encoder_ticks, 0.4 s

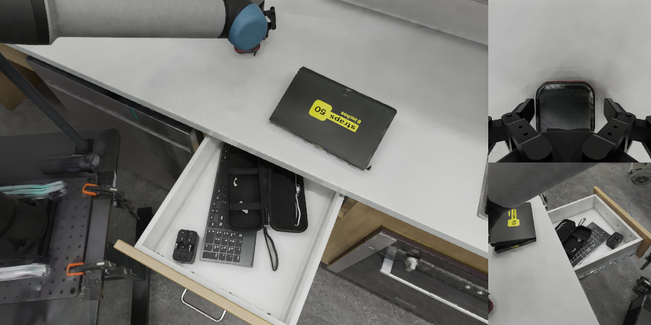R joints -156 -52 76 -119 -79 -66, 600 469 27, 0 21 -98, 100 2 1, 85. Camera 531 -243 653, 4 45 -89, 100 -8 0
277,1455,2915,693,1147,1295,85

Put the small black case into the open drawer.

280,1459,2922,684,1148,1298,56
